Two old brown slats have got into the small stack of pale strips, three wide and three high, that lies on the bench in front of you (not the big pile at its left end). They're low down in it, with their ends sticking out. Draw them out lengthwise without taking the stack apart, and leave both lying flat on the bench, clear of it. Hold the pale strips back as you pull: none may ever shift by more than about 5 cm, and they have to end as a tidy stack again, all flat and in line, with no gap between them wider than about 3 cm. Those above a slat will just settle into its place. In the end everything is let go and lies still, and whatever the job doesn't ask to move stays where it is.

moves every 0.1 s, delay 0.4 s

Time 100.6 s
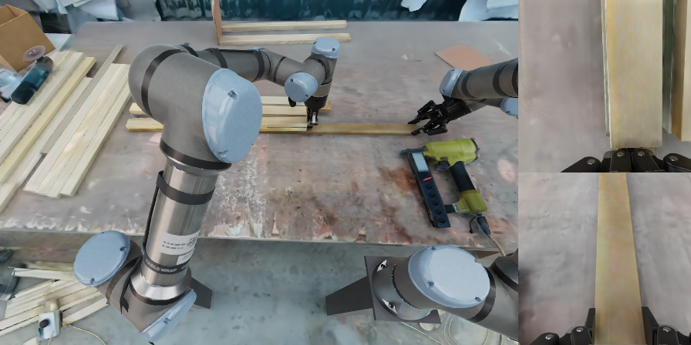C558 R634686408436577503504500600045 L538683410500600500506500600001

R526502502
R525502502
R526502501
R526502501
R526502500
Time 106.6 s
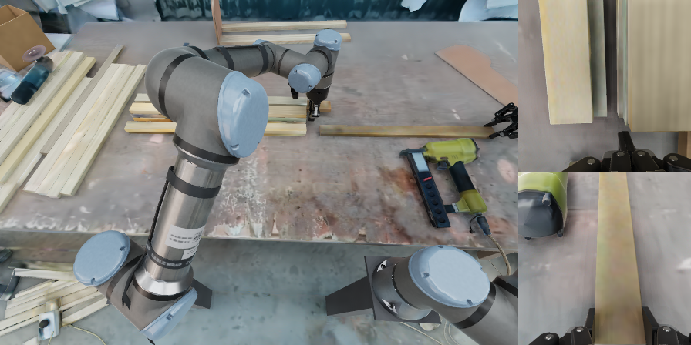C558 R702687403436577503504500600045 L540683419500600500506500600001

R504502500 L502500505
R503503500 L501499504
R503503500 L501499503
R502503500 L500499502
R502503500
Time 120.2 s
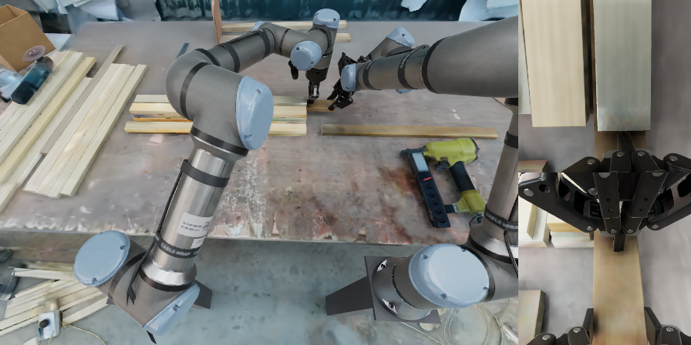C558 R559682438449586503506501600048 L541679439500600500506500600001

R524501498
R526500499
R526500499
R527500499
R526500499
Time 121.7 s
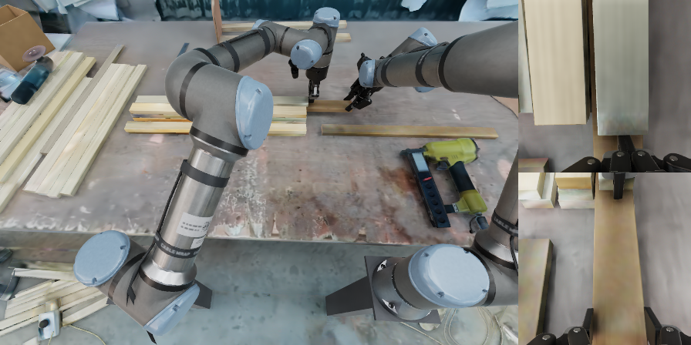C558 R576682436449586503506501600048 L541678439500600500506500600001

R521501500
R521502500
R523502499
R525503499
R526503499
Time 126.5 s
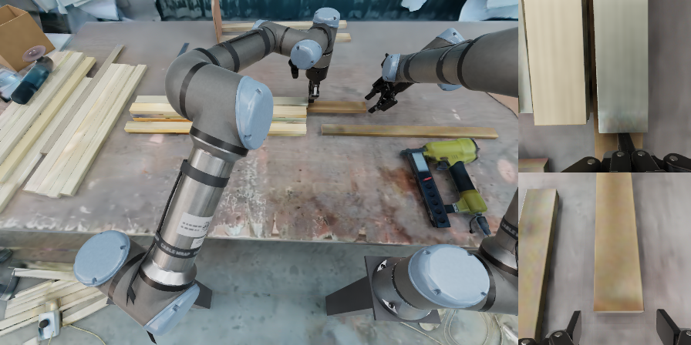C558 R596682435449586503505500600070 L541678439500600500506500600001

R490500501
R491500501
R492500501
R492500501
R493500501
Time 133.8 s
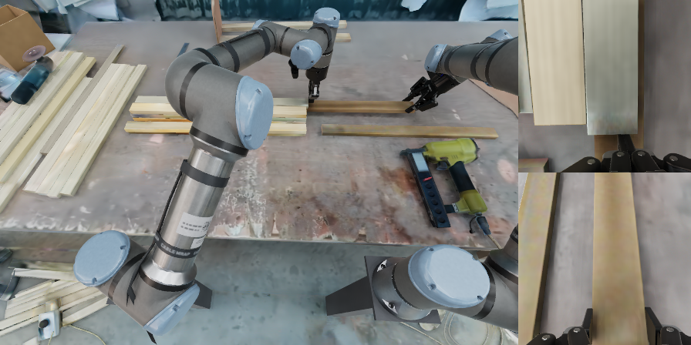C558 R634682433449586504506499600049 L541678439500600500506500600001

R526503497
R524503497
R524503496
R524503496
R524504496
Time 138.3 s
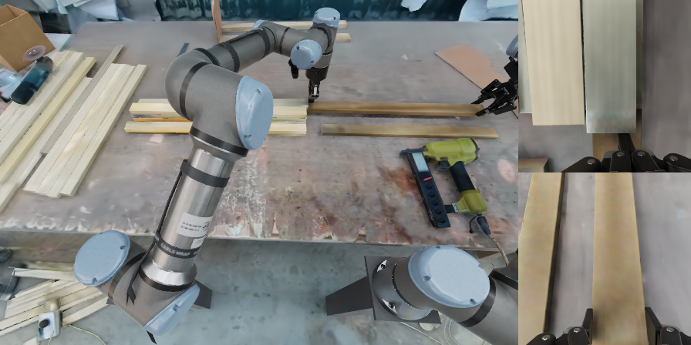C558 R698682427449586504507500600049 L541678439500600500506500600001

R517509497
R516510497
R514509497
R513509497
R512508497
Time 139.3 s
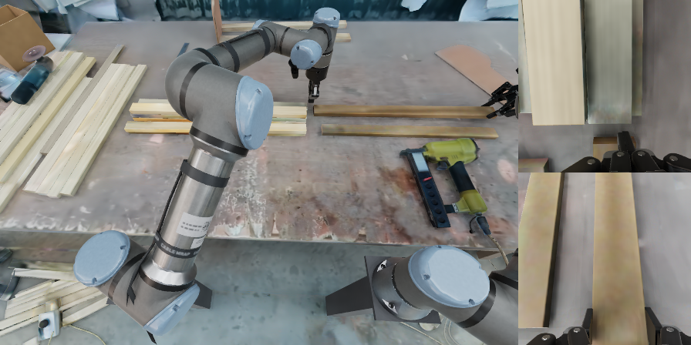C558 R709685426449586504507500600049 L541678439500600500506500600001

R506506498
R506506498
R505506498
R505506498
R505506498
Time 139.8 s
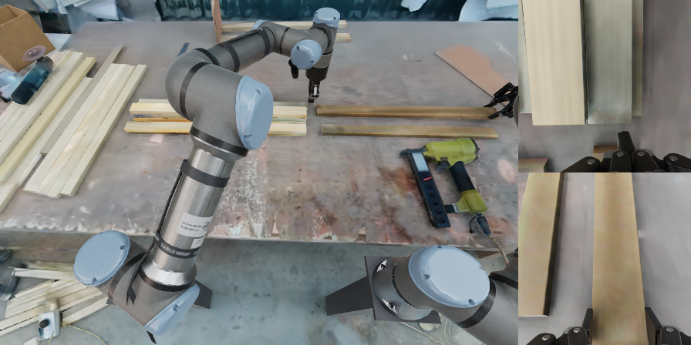C558 R712685426449586504507500600049 L541678439500600500506500600001

R505505498
R504505498
R504505498
R504505497
R504505497
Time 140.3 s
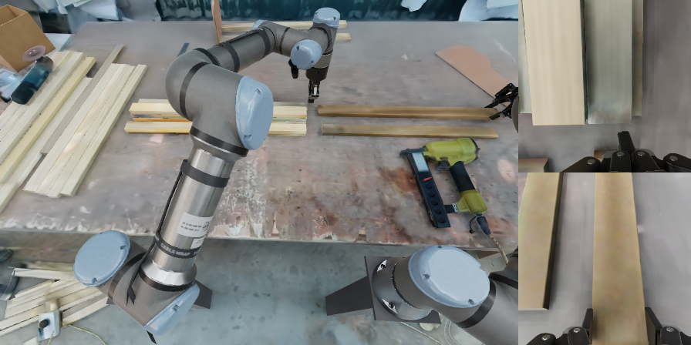C558 R713686426449586504507500600049 L541678439500600500506500600001

R504505497
R504506498
R504505498
R503505498
R502505498
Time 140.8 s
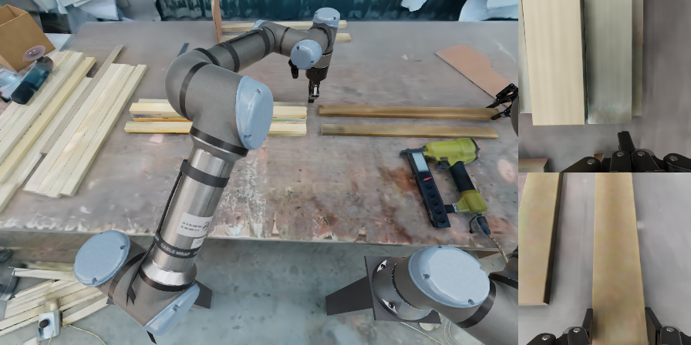C558 R714686425449586504507500600049 L541678439500600500506500600001

R501504498
R501504498
R501504498
R500504498
R500503499
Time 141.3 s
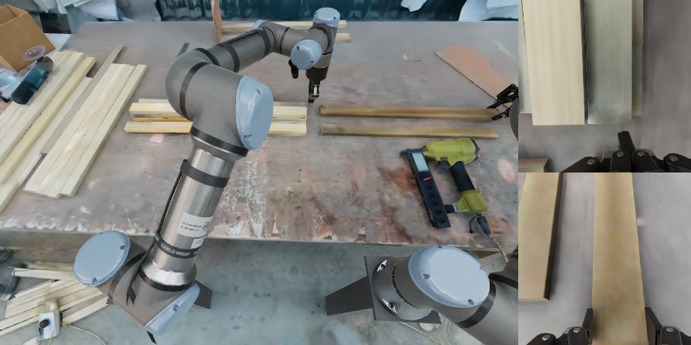C558 R715687425449586504507500600049 L541678439500600500506500600001

R500502499
hold
hold
hold
hold
hold
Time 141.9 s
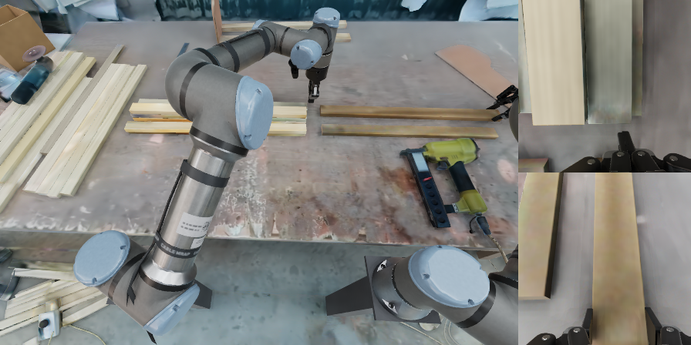C558 R715688425449586503507500600049 L541678439500600500506500600001

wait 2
R500498501500501500521 L501495500500500500514
R500498501500501500521 L502490500500500500508
R497482501500501500526 L502471500500500500535
R495466501500501500526 L502453500500500500535
R490444497500500500535 L490439494500500500540
R486426494501500500519 L479430489500500500540
R486432494501500500514 L475442487500500500540
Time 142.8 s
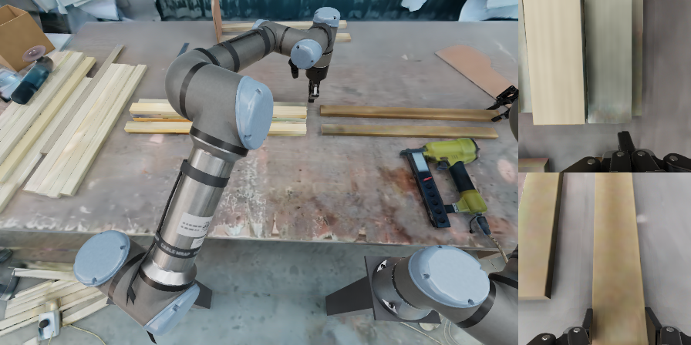C558 R715688425449586503507501600051 L541677439500600500506500600006

R488446494501500500513 L475457488500500500540
R490462495 L479471490500500500540
R491474496 L482481492500500500537
R493480497 L485487493500500500530
R493484497 L487490494500500500517
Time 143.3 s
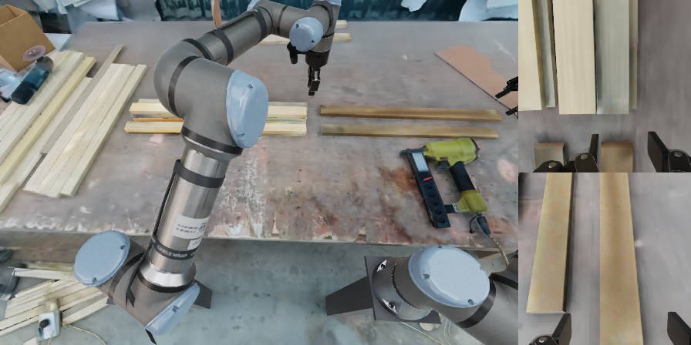C558 R713674423449586503508501600087 L538662437500600500506500600049

R494486498 L489491495501501500505
R495488499 L490492496
R496489499 L491493497
R496490499 L492493497
R496490499 L493494497
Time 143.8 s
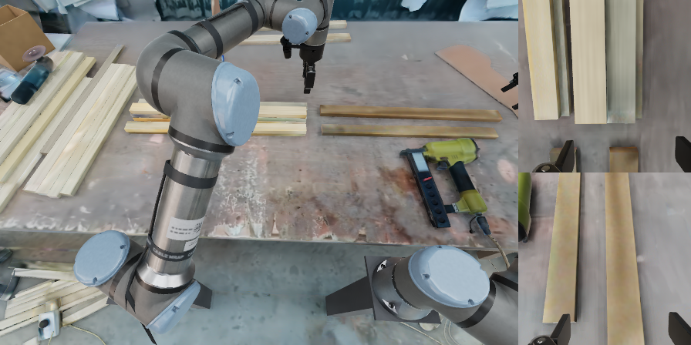C558 R710666422448586503508501600087 L533656434500600499506501600087

R497491500 L494494497
R497491500 L494494498
R497492500 L495495498
R497492500 L495495498
R497492500 L496495499
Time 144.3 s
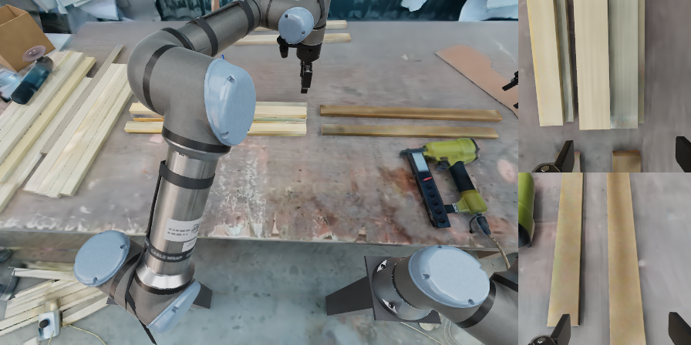C558 R709664421448586504508501600087 L530655433500600500507500600088

R497493500 L496495499
R498493500 L496496499
R498493501 L496496499
R498493501 L496496499
R498493501 L496496499
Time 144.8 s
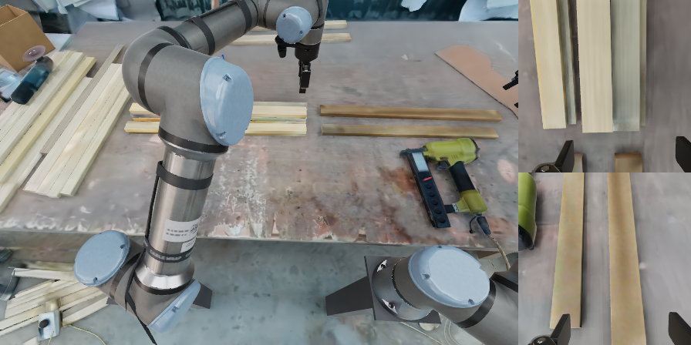C558 R709663420448586504508501600087 L529654433500600500507500600088

R497493500 L496495499
R497493500 L497495499
R497494500 L497495498
R498494500 L497496499
R498494501 L497496499
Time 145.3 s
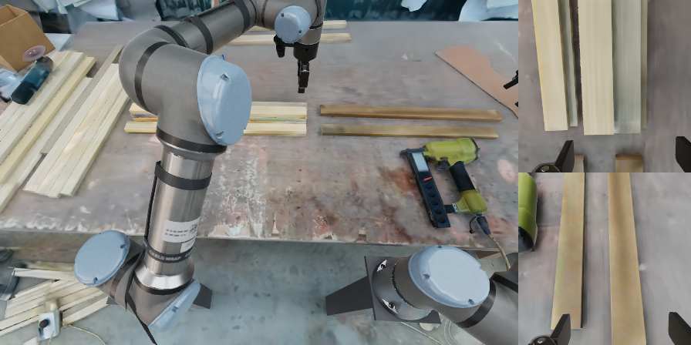C558 R708662420448586504508501600087 L528654432500600500507500600088

R499495501 L498497500
R499495501 L499497500
R499496501 L499497500
R499497501 L500497500
L500498500
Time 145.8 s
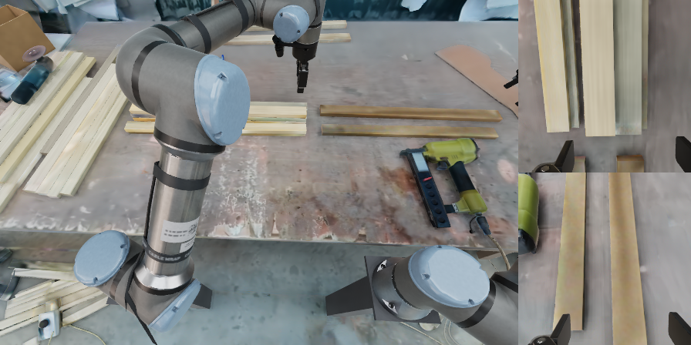C558 R708661420448586504508501600087 L527653432500600500507500600088

hold
hold
hold
hold
hold
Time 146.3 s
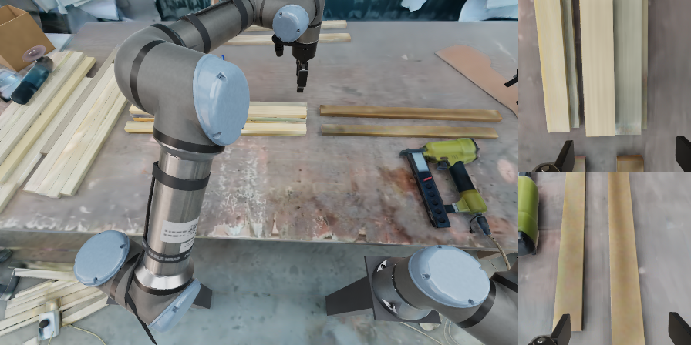C558 R708660420449586504508500600087 L527652432500600500507500600088

L499500500
L496501500499502500500
L490502501499504500500
L484503501499508500500
L477504501500511500500
L470505501500515500500
L464506501500518500500
L457507500500521500500
L452509499500524500500
L447510497500526500500
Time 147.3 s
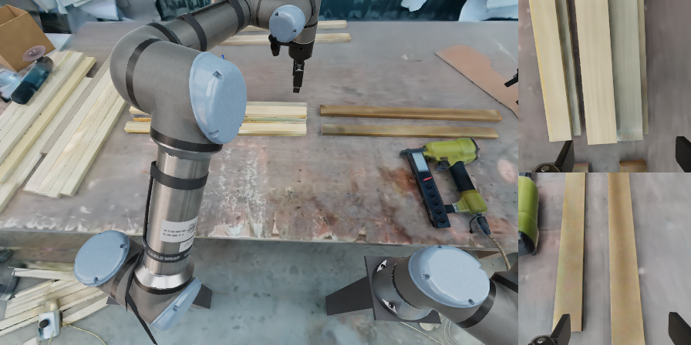C558 R707659420449586504508500600087 L523653432500600500513500599088

L443511495500529500500
L439512492500531500500
L436513489500532500500
L434515486500533500500
L434516482500534500500
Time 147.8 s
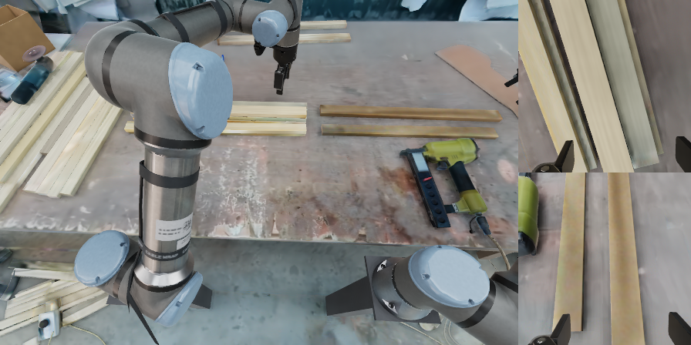C558 R707659420449586504508500600087 L510655432500600500534500594088

L433517479500535500500
L434517476500536500500
L435518473500536500500
L437518470500536500500
L439519468500535500500
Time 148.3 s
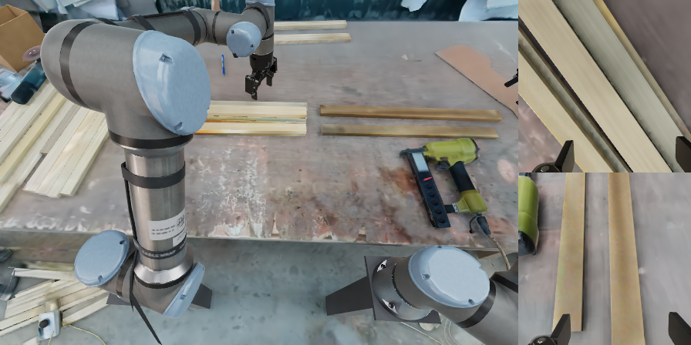C558 R707660420449586504508500600087 L491659429500600500564500577088

L442519466500534500500
L445518465500533500500
L449518464500532500500
L453517464500530500500
L458517465500528500500
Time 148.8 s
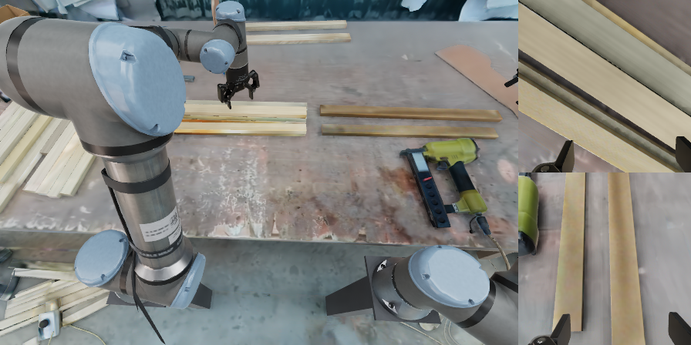C558 R707660420449586504508500600087 L472664421500600500587500549088

L462516467500526500500
L467514469500523500500
L472513472500520500500
L477511476500517500500
L482509481500513500500
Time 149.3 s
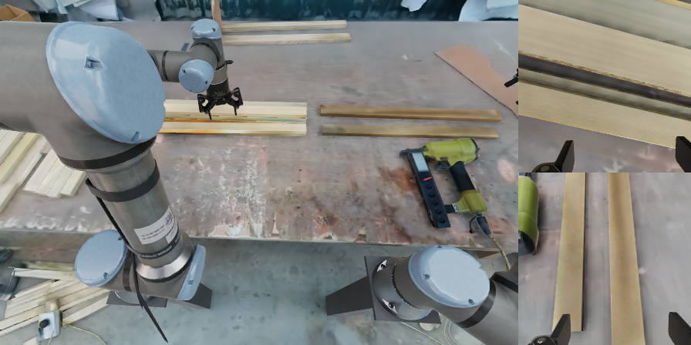C558 R707660420449586504508500600087 L457670410500600500598500518088

L487506486500509500500
L492504491500506500500
L496502495500503500500
L498501498
hold
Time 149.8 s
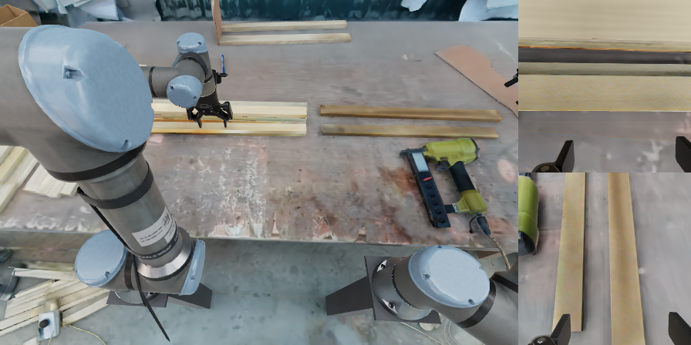C558 R707660420449586504508500600087 L449673402500600500600500498088

hold
hold
L500506500
L500512500
L500518501
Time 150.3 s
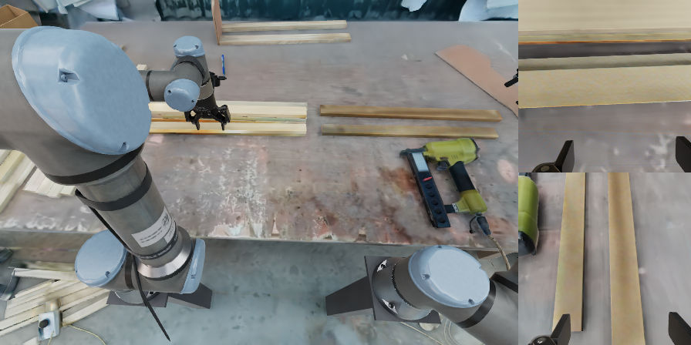C558 R707660420449586504508500600087 L447674401500600500600500494088

L500523501
L500525501
L500526501
L500526500
L500525500
L500523502
L501521503
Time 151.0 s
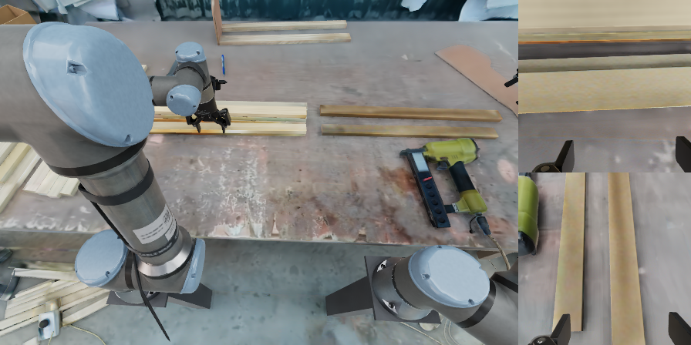C558 R707660420449586504508500600087 L447679401500600501600500494088

L501519504
L501517504
L501515504
L501512505
L501509507
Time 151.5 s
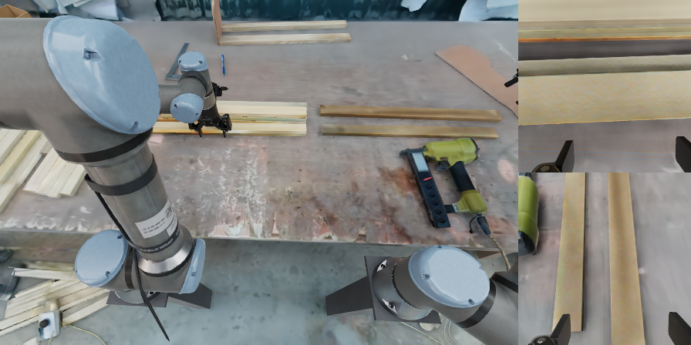C558 R707660420449586504508500600087 L447685401500600501600500494088

L501507508
L501505509
L501503508
L501502507
L501502507
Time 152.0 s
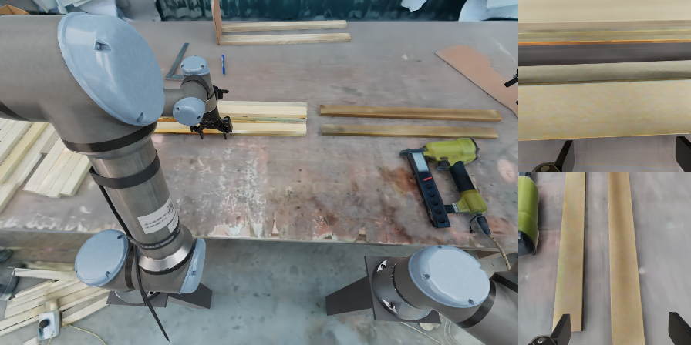C558 R707660420449586504508500600087 L447689403500600500600500494088

L501502506
L501502506
L501501506
L501501505
L501501505
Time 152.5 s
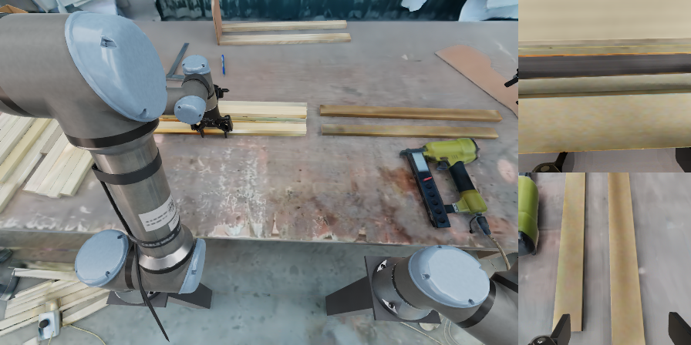C558 R707660420449586504508500600087 L447690405500600501600500494088

L501501504
L501501504
L501501503
L501501503
L501501504
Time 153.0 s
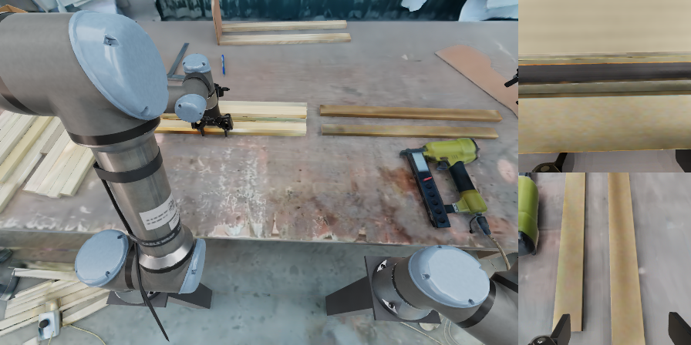C558 R707660420449586504508500600087 L447690407500600501600500494088

L501501504
L501501504
L501502504
L501502504
L501502503
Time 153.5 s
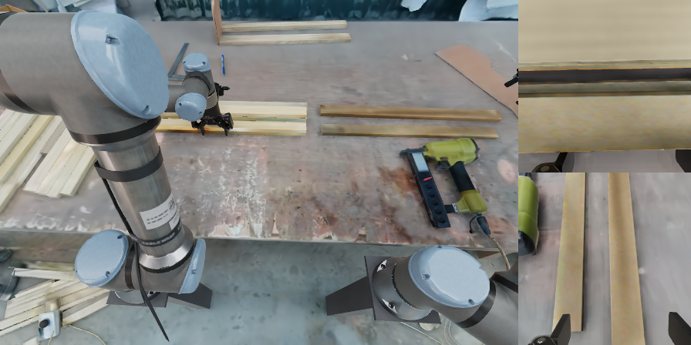C558 R707660420449586504508500600087 L447690408500600501600500494088

L501501502
L501501502
hold
hold
hold
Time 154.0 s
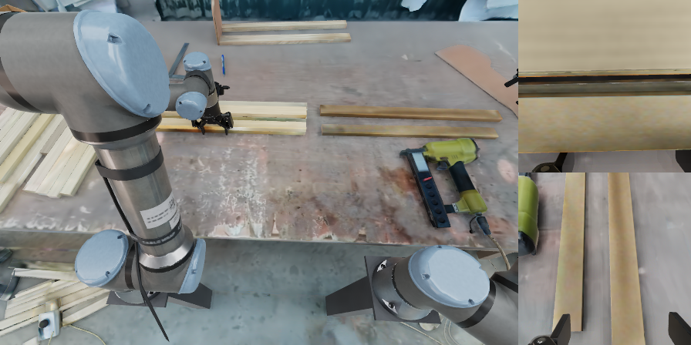C558 R707660420449586504508500600087 L447690409500600501600500494088

hold
hold
hold
hold
L500498496
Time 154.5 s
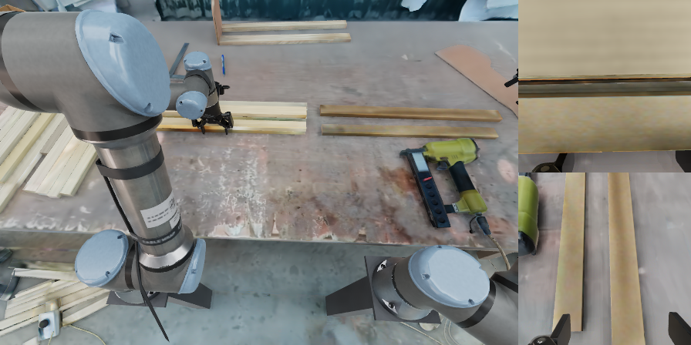C558 R707660420449586504508500600087 L448690410500600500600500494088

L499496492
L499476487
L499457484
L499436484
L499421485
L499412488
L499430492
L499427494
L499426495
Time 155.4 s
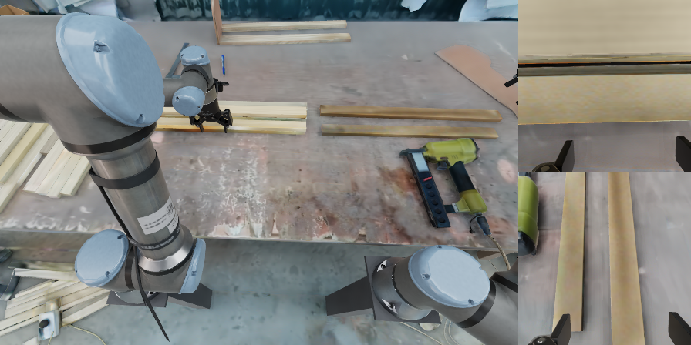C558 R707660420449586504508500600087 L448682406500600500600500494088

L499420497
L499436498
L499454498
L499473499
L499486499
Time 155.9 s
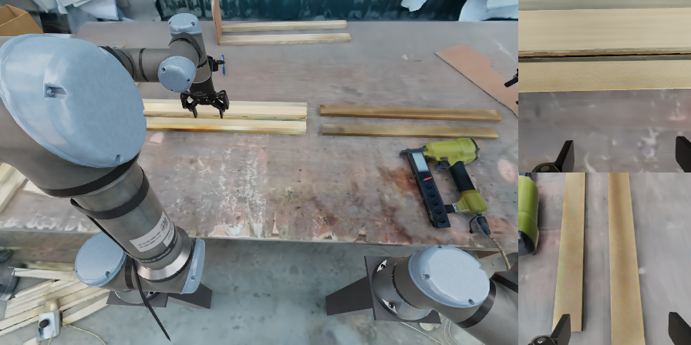C558 R707660420449586504508500600087 L447660404500600500600500494088

L500492500
L500496500
L500497500
hold
hold
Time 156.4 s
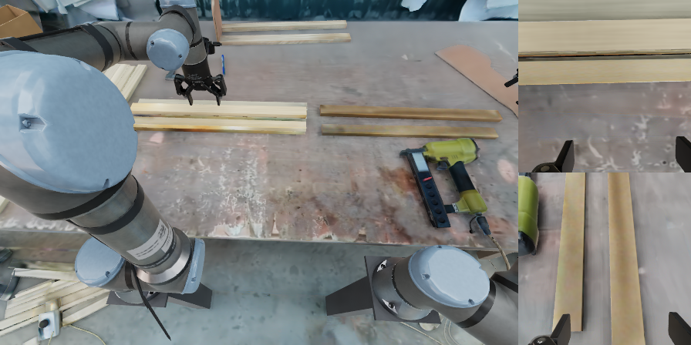C558 R707660420449586504508500600087 L447647403500600500600500494088

hold
hold
hold
hold
hold
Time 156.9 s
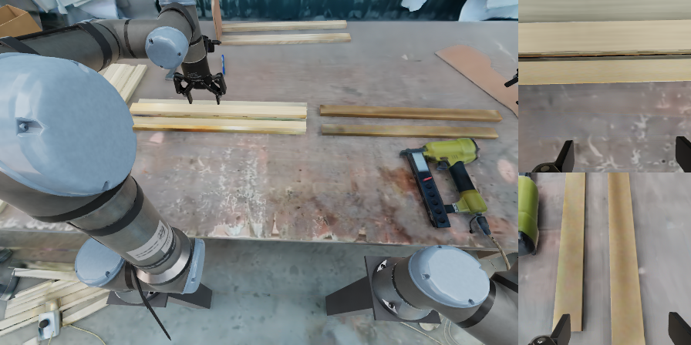C558 R707660420449586504508500600087 L447646403500600500600500494088

hold
hold
hold
hold
hold
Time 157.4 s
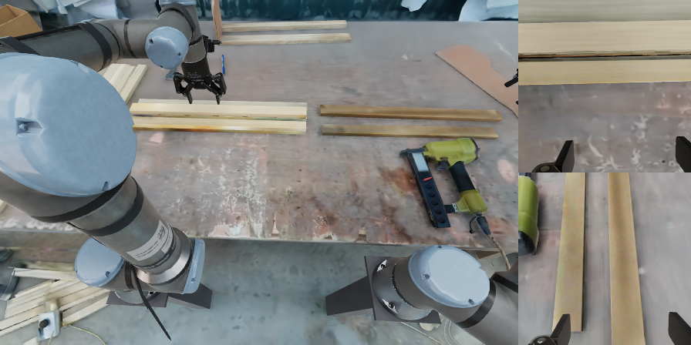C558 R707660420449586504508500600087 L447646403500600500600500494088

hold
hold
hold
hold
hold
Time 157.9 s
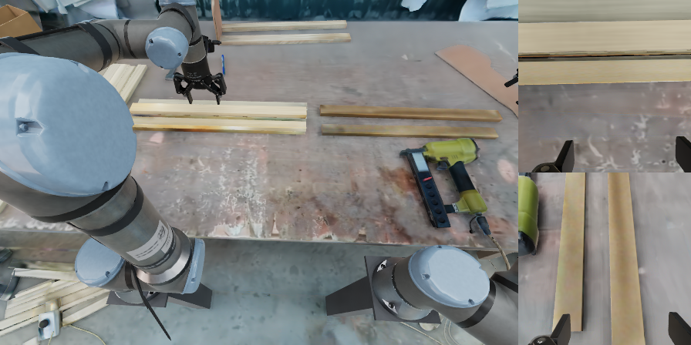C558 R707660420449586504508500600087 L447646403500600500600500494088

done
